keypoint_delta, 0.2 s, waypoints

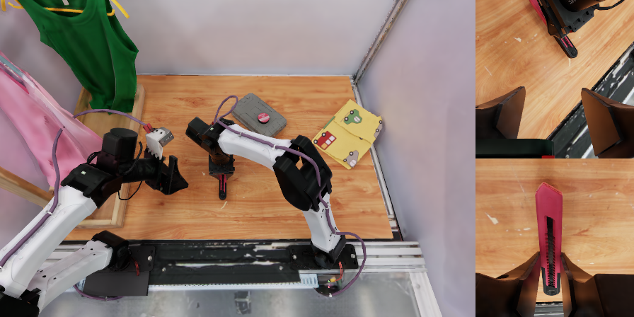R -37 800 358, 3 98 18, 100 -4 2, 24. L -161 682 296, 67 63 40, 71 -40 -58, 70. Camera 844, 1 88 47, 100 -2 0

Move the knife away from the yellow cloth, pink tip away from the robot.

R498514501510498503484500502 L500500500497502503503499497
